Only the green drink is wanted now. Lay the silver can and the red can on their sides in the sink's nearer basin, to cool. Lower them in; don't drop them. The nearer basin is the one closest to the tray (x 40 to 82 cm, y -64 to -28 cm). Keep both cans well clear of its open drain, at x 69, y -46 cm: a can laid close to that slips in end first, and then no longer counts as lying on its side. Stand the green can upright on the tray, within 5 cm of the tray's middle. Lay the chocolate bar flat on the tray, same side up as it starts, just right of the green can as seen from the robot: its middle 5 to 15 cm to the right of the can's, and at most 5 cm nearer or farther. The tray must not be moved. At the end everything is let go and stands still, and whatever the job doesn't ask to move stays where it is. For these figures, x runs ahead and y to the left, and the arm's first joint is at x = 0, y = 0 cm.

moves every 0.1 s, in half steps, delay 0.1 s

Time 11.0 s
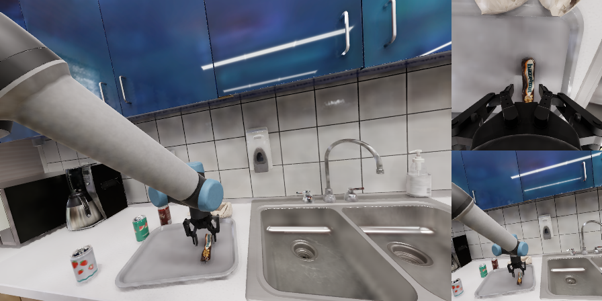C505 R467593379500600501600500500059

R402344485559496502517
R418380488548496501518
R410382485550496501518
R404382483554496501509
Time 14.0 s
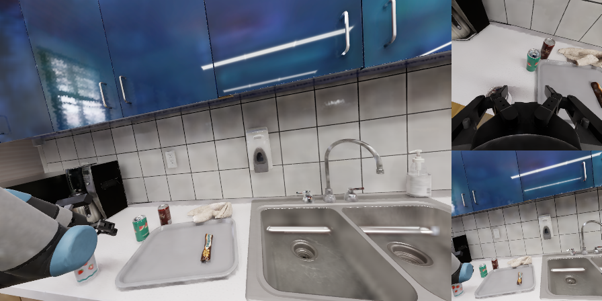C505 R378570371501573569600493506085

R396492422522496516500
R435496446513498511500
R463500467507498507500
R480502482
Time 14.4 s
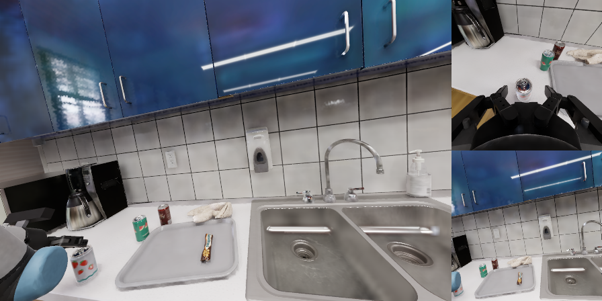C505 R364568361495565576600499507085

R491504491
R495504494
R498504498
R498504498
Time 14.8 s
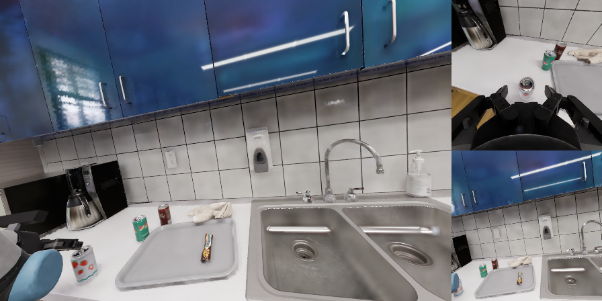C505 R362568359494564577600500508085

R498504500
hold
hold
hold
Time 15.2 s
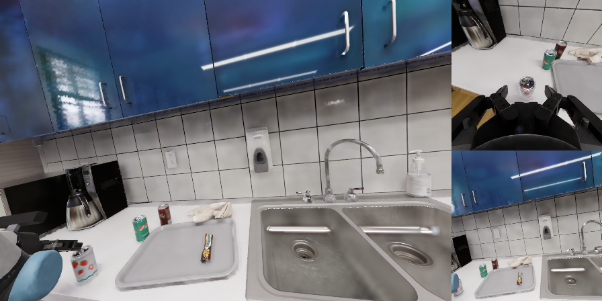C505 R362569359494564576600500508085

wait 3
R499508506
R499518512
R498528518
R498536522
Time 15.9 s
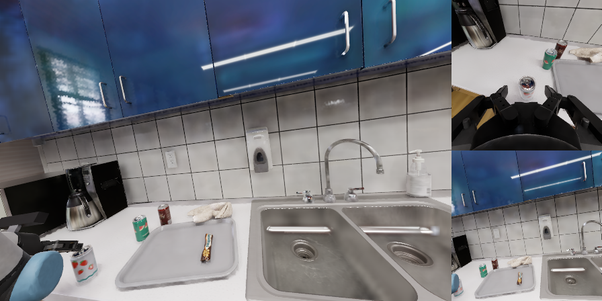C505 R362570359494565576600500508085

R496538524
R496540524
R499542526
R499542526
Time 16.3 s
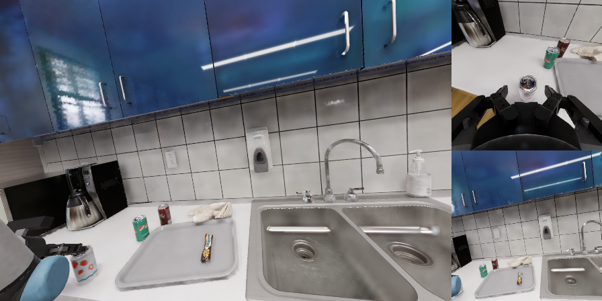C505 R361574362494565576600500508085

R500532520
R500532520
R498532522
R500526518
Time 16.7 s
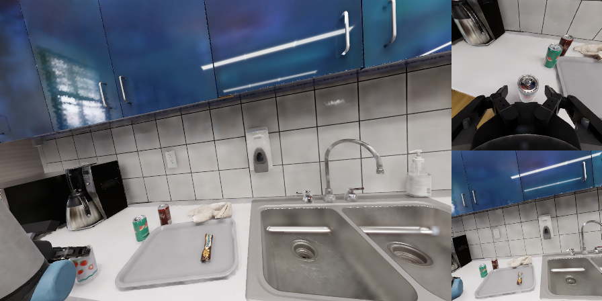C505 R361579365494565576600500508085

R498528520
R500530520
R500524518
R500528520
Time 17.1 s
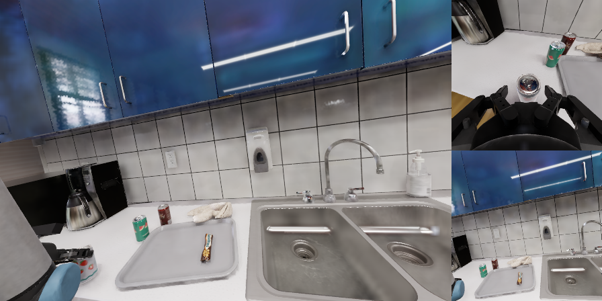C505 R361582367494565576600500508085

R500532522
R500526518
R499518514502500498460
R501510508502500498460
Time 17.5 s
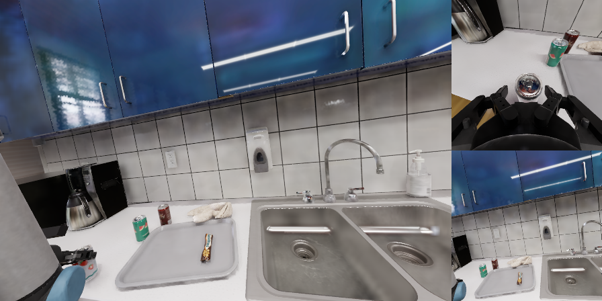C505 R360586369494565576600500508085

R500506504502500498460
hold
R500500502500500500460
R500500502500500500460
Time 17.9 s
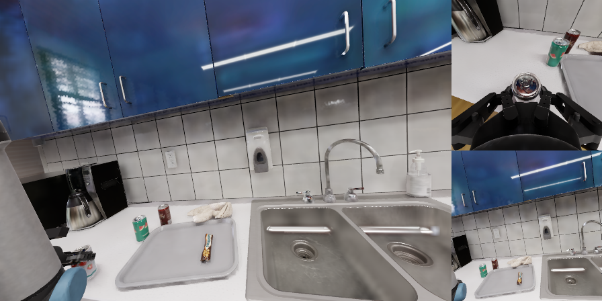C505 R360587370494564577600500508055

R500500500500500500460
R502500500500500500460
R502500500500500500460
hold
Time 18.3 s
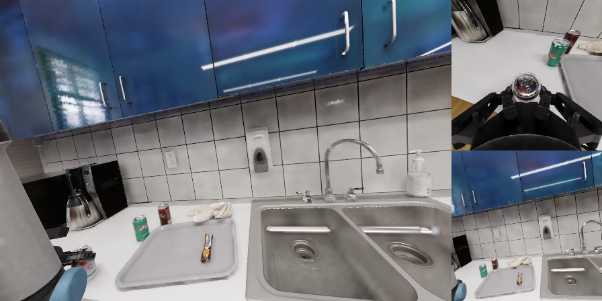C505 R361587370494564577600500508054

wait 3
R504472498
R508444499
R536408497484504502490
R562380496468506503490
R592366493452508503490
R611358489442508504490
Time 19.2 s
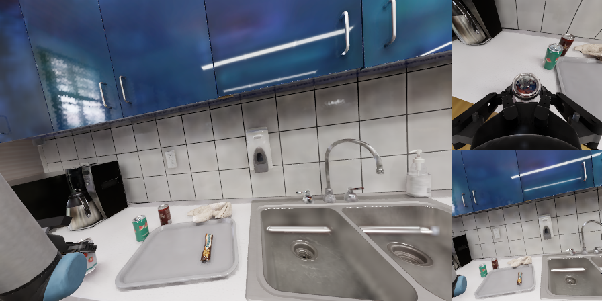C505 R364578370495568573600500507054

R591388487452506505490
R567416487466504503490
R541444490480504504490
R522466494490502501490
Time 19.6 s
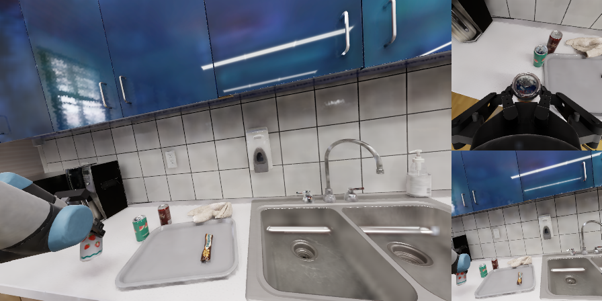C505 R375565369496581558600502504054

R510480499
R504486502
R502490502
R500492502
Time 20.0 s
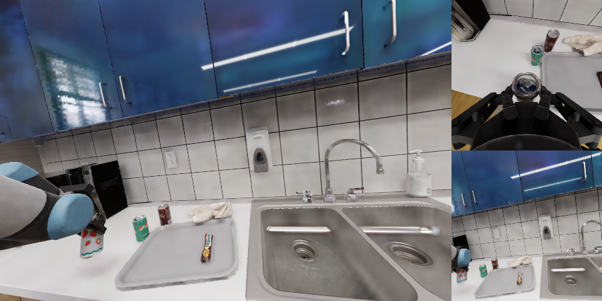C505 R377563369496583555600503503054

R500494502
hold
hold
hold
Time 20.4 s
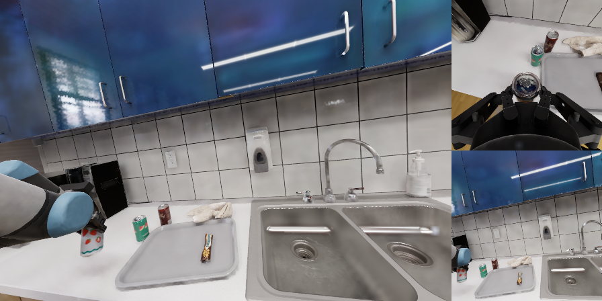C505 R377562369496583555600503503054

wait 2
R505502506
R516504521496502498490
R538504545491506493490
R568506576485510489490
R603508605478514484490
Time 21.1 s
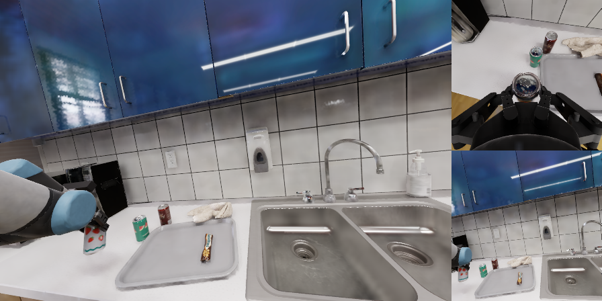C505 R379562371497584555600502502054

R639512631470518481490
R679516649464520477490
R718520660456522476490
R681518623464518481490
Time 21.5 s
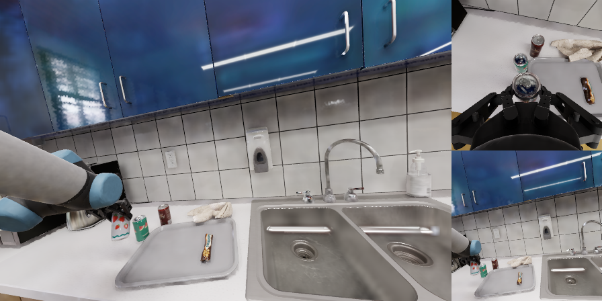C505 R394562386507589545600494495054

R711522620460518482490
R744526613454520482490
R699522587463516488490
R743528583455518488490
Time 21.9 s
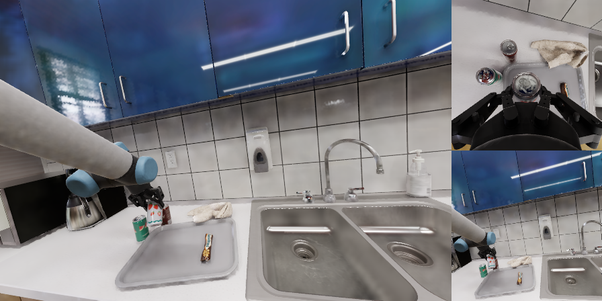C505 R419564402518594529598485489054

R780534571447518491490
R732530552457514494490
R773536538449516497490
R705528520462512498490
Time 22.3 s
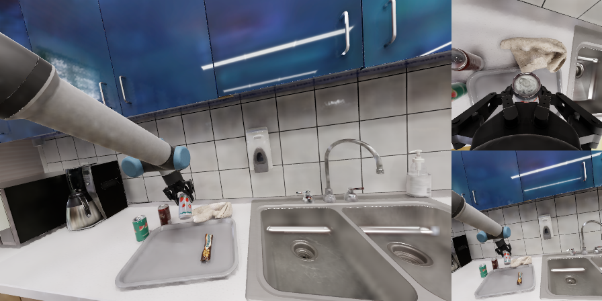C505 R448567411524597510596478486054

R750534504454514500490
R789542480448514505490
R741536477456512506490
R775542451451514511490
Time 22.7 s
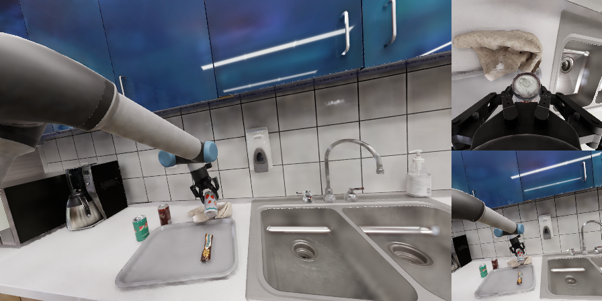C505 R478571413524597491596475485054

R703534456463510510490
R734540431457510514490
R760544401454512519490
R713538413462510518490
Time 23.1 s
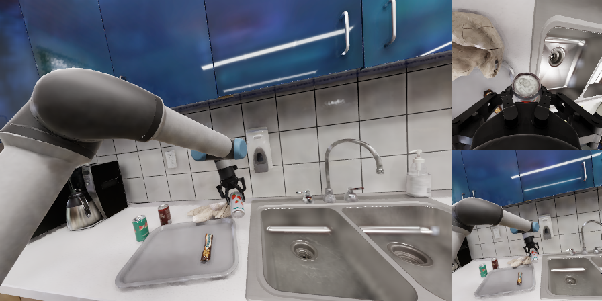C505 R507575408519594473596476484054

R730542385458510522490
R734546361456512526490
R682538384466508521490
R688540363464510526490
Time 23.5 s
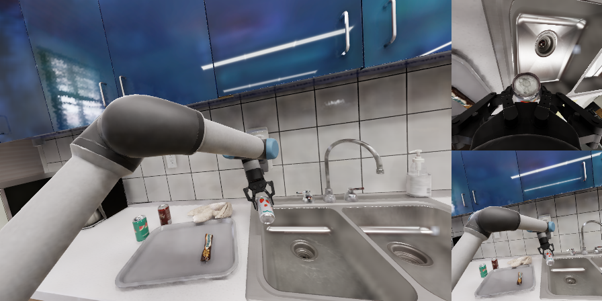C505 R535579395510589456597481484054

R678540350466510527490
R677542336467510531490
R665540331469510533490
R639538342473508531490
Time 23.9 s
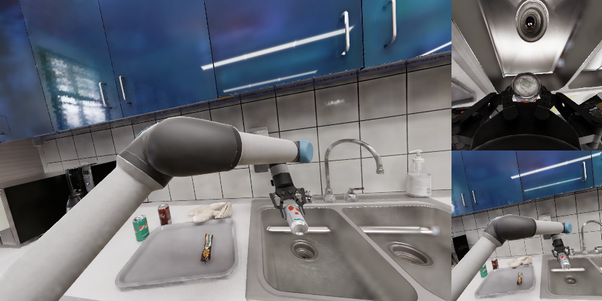C505 R557583379499583444598489482054

R610532365478506526490
R577524398486504519490
R548518433491502513490
R526512461495502509490
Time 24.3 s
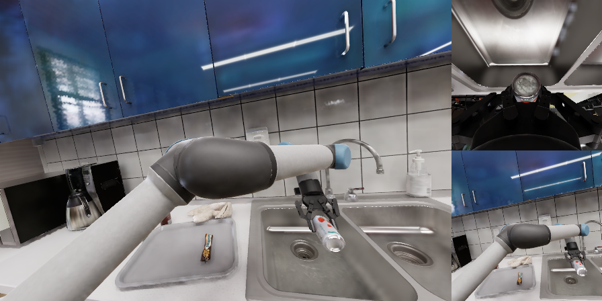C505 R572586362489577437598498480054

R512510479496500504490
R505508489
R501508494
R500506496
